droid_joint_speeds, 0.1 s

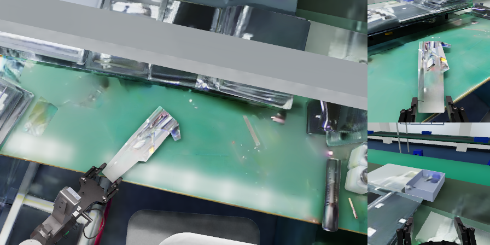R joints -14 29 29 -125 28 40 25, 471 -339 290, 94 26 -22, 26 -96 0, 70. L joints 52 12 -18 -108 -7 -19 -44, 258 234 27, 77 -56 -31, -60 -80 -5, 48. Camera 101 33 1089, 28 2 -96, 8 -100 0

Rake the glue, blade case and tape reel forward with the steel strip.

[0.00, 0.00, 0.00, 0.00, 0.00, 0.00, 0.00, 0.00, -0.13, -0.34, 0.34, -0.22, 0.58, 0.29, 0.46, 0.95]
